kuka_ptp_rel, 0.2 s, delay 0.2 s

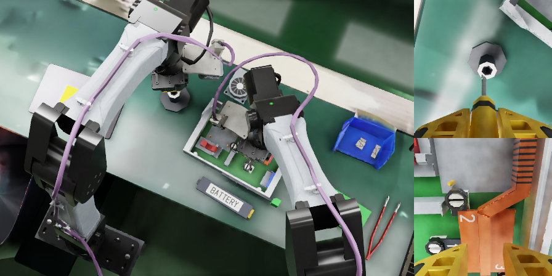R joints 34 116 83 -54 -3 -49, 313 -6 41, 0 7 -100, 99 -11 -1, 24. L joints -6 107 91 -73 -1 57, 352 194 134, 3 1 -100, -89 -45 -3, 19. Camera 57 -7 1064, 22 9 -97, 39 -92 0

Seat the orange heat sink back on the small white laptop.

R: PTP_REL {A1 -0.08, A2 0.44, A3 -0.25, A4 0.56, A5 0.00, A6 -0.08}
R: GRIP(23.6)
L: GRIP(5.0)
